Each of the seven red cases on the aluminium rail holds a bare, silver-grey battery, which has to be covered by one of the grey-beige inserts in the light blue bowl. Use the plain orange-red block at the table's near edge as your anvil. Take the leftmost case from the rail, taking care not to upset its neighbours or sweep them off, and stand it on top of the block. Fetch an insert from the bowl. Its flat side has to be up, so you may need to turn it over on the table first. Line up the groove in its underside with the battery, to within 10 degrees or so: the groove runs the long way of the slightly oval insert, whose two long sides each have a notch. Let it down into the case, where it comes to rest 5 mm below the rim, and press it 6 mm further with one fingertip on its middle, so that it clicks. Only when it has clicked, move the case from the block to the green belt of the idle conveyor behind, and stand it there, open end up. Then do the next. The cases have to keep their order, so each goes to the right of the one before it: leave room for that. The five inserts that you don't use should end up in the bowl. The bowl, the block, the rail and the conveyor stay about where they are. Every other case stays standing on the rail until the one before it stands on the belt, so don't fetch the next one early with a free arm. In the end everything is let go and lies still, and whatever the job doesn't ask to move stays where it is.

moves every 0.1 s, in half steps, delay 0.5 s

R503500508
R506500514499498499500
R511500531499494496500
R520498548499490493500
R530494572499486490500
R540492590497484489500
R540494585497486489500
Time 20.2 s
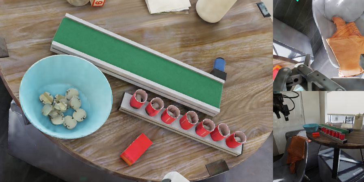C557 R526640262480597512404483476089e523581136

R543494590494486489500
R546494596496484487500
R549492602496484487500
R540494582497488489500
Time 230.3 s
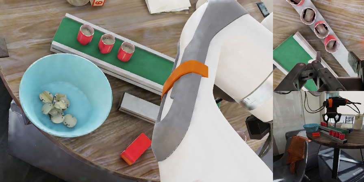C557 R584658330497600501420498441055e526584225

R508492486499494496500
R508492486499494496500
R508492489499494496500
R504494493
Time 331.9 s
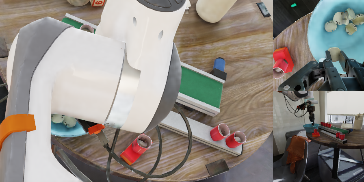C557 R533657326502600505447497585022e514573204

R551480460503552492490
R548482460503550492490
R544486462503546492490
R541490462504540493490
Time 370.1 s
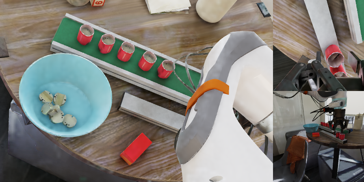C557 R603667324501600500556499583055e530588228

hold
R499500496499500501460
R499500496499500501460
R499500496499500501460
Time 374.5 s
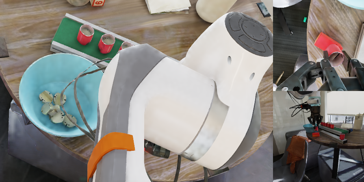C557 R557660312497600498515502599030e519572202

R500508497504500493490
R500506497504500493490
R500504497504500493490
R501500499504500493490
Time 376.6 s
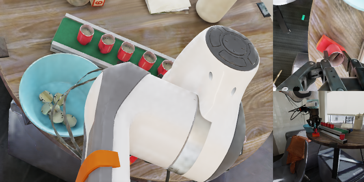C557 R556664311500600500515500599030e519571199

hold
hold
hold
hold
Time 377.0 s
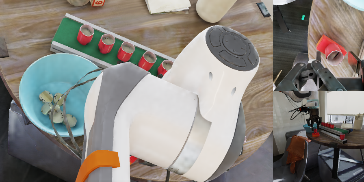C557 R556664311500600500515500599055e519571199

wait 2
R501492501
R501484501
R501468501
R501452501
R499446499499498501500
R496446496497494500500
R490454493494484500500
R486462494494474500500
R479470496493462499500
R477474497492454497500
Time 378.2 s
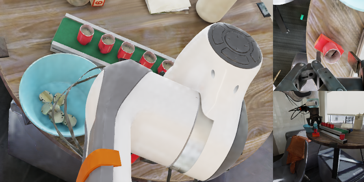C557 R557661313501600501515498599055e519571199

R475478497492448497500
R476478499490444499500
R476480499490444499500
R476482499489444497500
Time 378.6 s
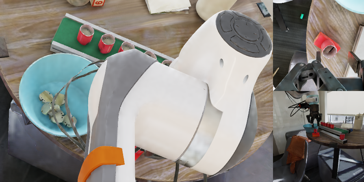C557 R556657313501600501507499600055e519571198

R476484502489442497500
R473486504489442497500
R472488506487442499500
R473490507487444499500
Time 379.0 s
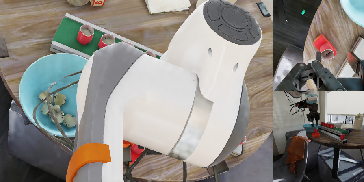C557 R553655313502600499482501598055e518571199

R473492507487444499500
R472494509487442499500
R472494509487442499487
R470494510487442499487
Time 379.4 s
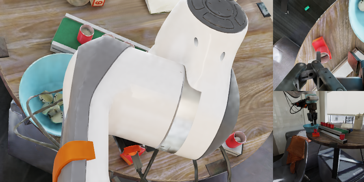C557 R549654314504600497456504590055e518571199

R470494510484444499490
R470494510484444499500
R469494511486444500500
R469494511486442500500
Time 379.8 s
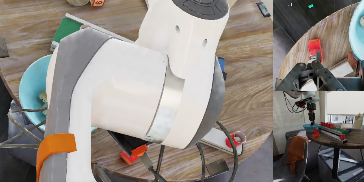C557 R544655315506600495434508574052e517572201

R469496511486442500500
R469496511484442501500
R469496511484444501500
R469496511484444501500
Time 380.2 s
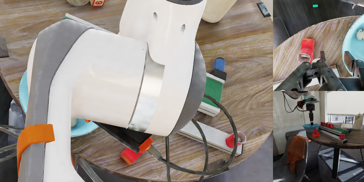C557 R539655316508599492416511554041e515572203

R469498511484444501500
R469498511484444501500
R469498511484444501500
R470498510483444503500
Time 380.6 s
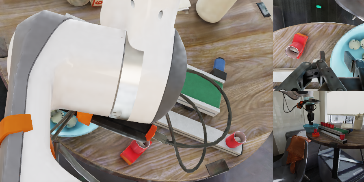C557 R534656318509599489405512529041e514573206

R470498510483444503500
R470498513483444503500
R470500513483444503500
R469500514483446503500
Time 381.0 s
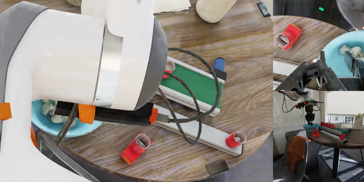C557 R530657319511599487401511502041e513574208

R470502513483450503500
R472500511486454503500
R475500511487462501500
R476500510487466501500
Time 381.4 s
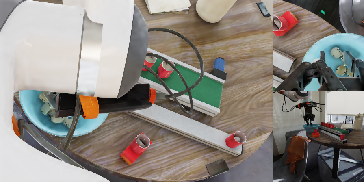C557 R525659320513598484404508475041e511575212

R479500510490472501500
R480502509490476501500
R484504507492482500500
R486506506493486501500
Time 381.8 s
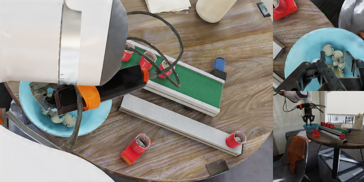C557 R520661322515597482411505454041e510577215

R490504504494488500500
R494504503494492500500
R497506500497492500500
R499506501497494500500
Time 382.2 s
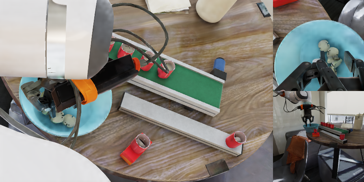C557 R517663323516597481416502445041e509578217

R500506500497494500500
R500504500
hold
hold
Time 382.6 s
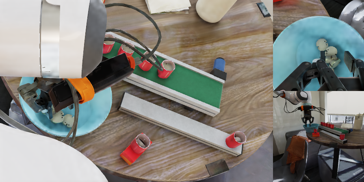C557 R517665323516597479418501443041e509579218

hold
hold
hold
hold
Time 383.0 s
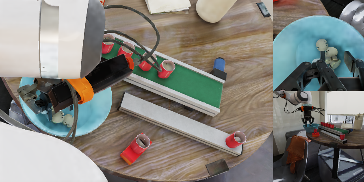C557 R517666323516596479418501443041e508579218

hold
hold
hold
hold
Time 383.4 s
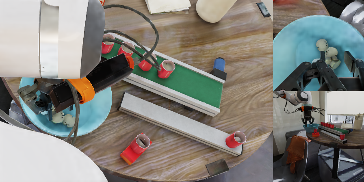C557 R517666323516596479419501441041e508579219

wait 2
R501504499501500501492
R503510497501500504492
R504516496501498507494
R504522496501498507500
R504528493501498510500
R503528492503500511500
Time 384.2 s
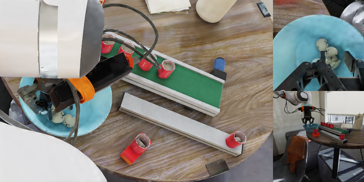C557 R516666323516596479419501441040e508579219

R501522493503500511500
R496516493501502510500
R493510493501502510500
R491508494503502508500
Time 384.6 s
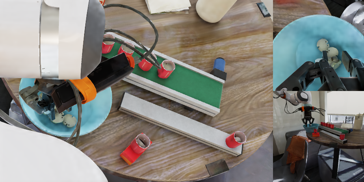C557 R517667323516596479420500440033e509579219

R491508494503502508500
R491508494503502508500
R493506493503502508500
R497502492501502507500
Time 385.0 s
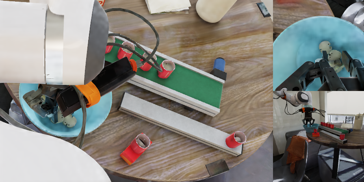C557 R518668323516596479421500439033e509579219

R499498493
R499498496
hold
hold
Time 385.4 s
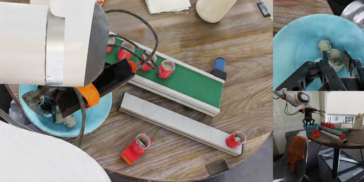C557 R517670323513597480421498439033e509579218

hold
hold
hold
hold
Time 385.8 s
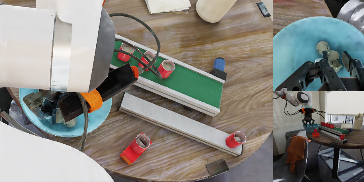C557 R517669322511597480420497440033e510578217

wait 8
R503506503
R504512501
R503516500
R503514500
R504510499
R504506499
R503502497
R503502497
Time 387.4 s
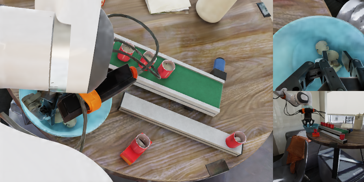C557 R517670322511597480420497440033e509578217

R503500497
R503500497
R503498497
R503498497
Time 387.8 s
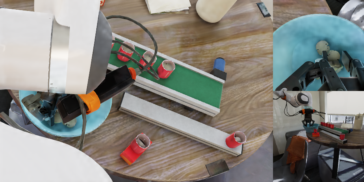C557 R517672322511597480420497440033e509578218

R503498497
R503498497
hold
hold
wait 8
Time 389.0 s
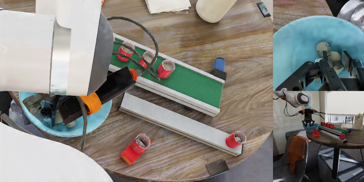C557 R518672322511597480420497440033e510578217

R500498500
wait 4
R500500500499500499467
R500500500499500499467
R500500500499500499469
R500500500499500499477
R500500500499500499477
R500500500499500499477
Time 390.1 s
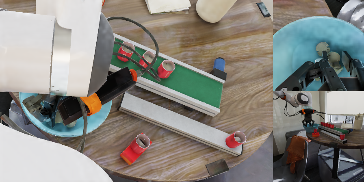C557 R518672321511597480420497440031e510578217

hold
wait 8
R503500503
R503500503
R503500503
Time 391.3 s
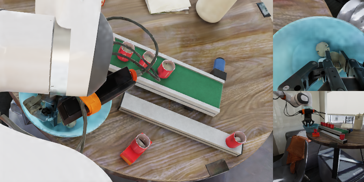C557 R517672321511597480420497440023e510578217

R501500504
R501500504
hold
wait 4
R503494497
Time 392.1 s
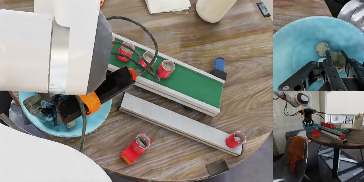C557 R517671321512597479420497440023e509578218

R506486494
R510470490
R514456486
R524436479503496503490
R531422474503492503490
R549414467504482507490
R563414464507472510490
R578430464509466511490
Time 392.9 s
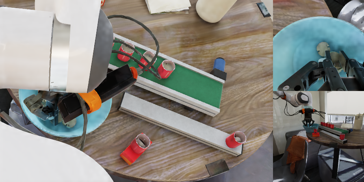C557 R518670321512597479420497440023e510578217

R585446463507462513490
R571466463506466511490
R571482463506466511490
R573492466509464511490
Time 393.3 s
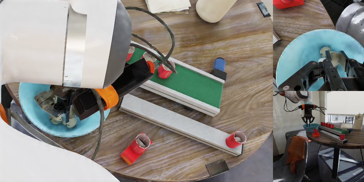C557 R524659319512597481423497436023e512576213

R555498473510470510490
R556502477510470510490
R552506479511468511490
R551510483511470511490
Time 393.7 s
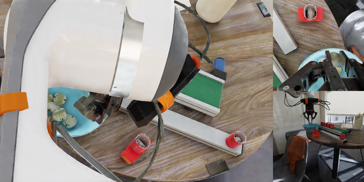C557 R538651316511598486433496426023e515574208

R548514483513472510490
R527512487510480510490
R517514489510484510490
R510514490510486510490
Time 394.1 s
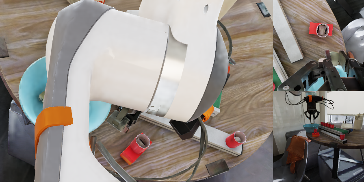C557 R548650314510599488444496417023e517573205

R504514493510488510490
R504514493510490510490
R501514493509492508490
R500514494509492508490
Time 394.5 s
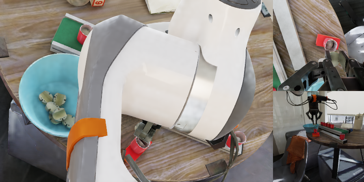C557 R557651312510599491452496413023e518572203

R496518496509492508490
R493520496509494508490
R492520497509494508490
R490520496509496508490
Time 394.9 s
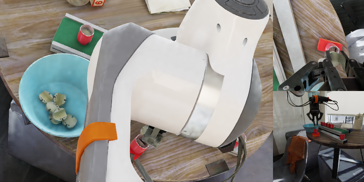C557 R560653312510599491454497411023e519572203

R490514496509496508490
R489510497509496508490
R489508497509496508490
R489506497509496508490
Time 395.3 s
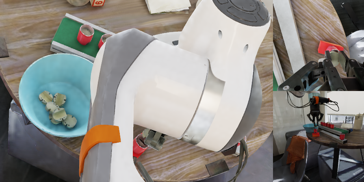C557 R560655312510599492455497411023e519572203

R490504496507496507490
R494500494506498506490
R496498496
R497498497
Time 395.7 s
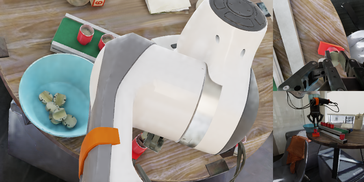C557 R560656312509599492456497410023e519572203

hold
hold
R500502503
R500502503
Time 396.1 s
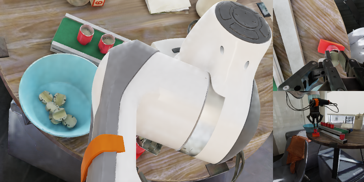C557 R559657311506600496457499410023e519572201

R499502504
R499502504
R501502504
R501502504
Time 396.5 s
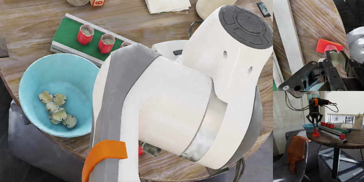C557 R559657311506600496457499410023e519572200

R501502504
R501502504
R501500504
R500500503
hold
R500498503
R500496503
R500496503
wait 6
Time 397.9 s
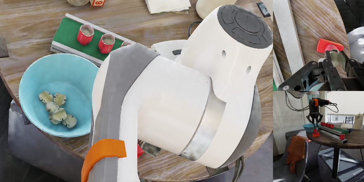C557 R559657311506600496457499410023e519572200

R499506496497492500490
R499510493497484500490
R499510493497484500490
R499508493500490500490
R501506493500494500490
R501504493
R501504493
R501504493
